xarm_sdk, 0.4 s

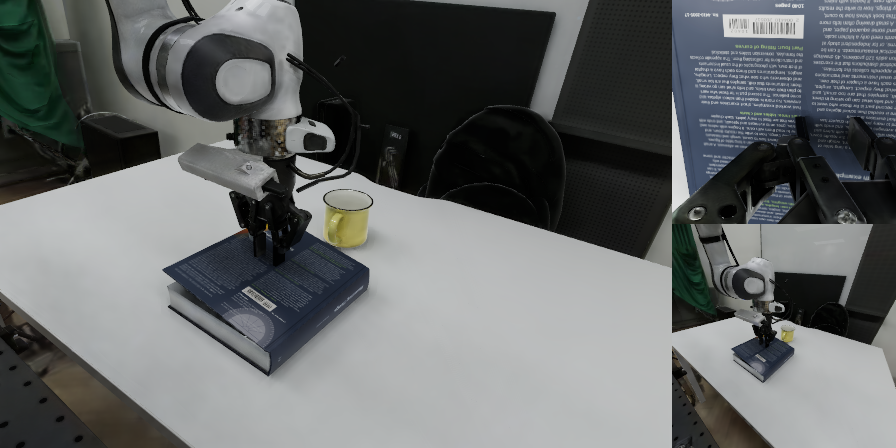R 483 50 76, 0 0 -100, 1 100 0, 32. Camera 75 -318 429, 75 46 -48, 56 -83 7
arm.set_servo_cartesian([483.4, 50.2, 75.6, -179.9, -0.1, 179.6])
arm.set_gripper_position(320)

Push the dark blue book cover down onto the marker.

arm.set_servo_cartesian([486.0, 50.6, 70.1, -180.2, 0.0, 179.4])
arm.set_gripper_position(324)
